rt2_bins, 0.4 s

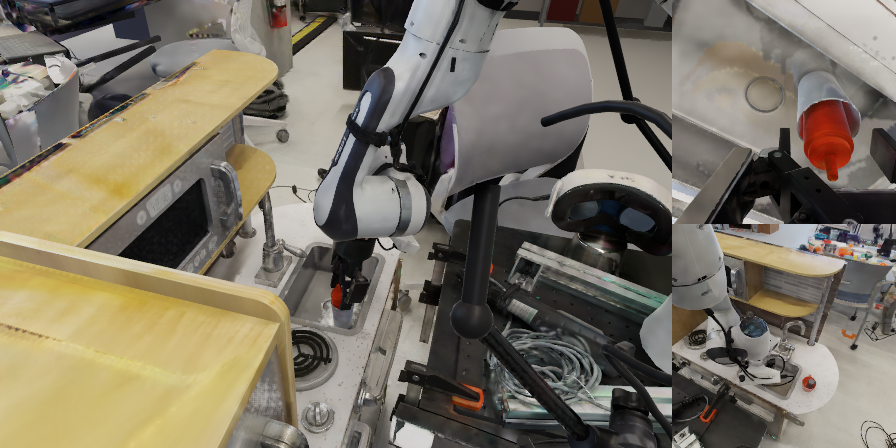R 537 -106 15, 14 11 -98, -59 81 1, 62. Camera 315 546 698, 27 -76 -59, -94 -34 0

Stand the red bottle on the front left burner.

0 128 128 128 128 127 129 189
